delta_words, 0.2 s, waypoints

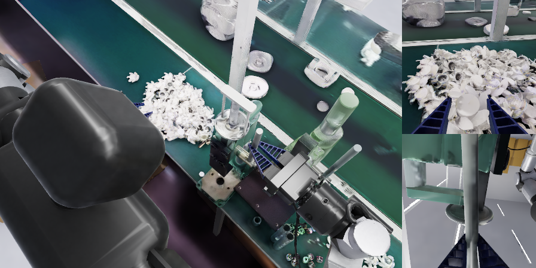R 120 642 313, -66 3 75, -74 13 -66, 14. L -199 974 624, 76 27 59, 61 -1 -79, 46. Camera 1062, 0 88 47, 100 0 0

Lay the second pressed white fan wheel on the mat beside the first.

R right 0 tipaway 0 close 14 L left 14 down 1 away 18 ccw 2 close 3
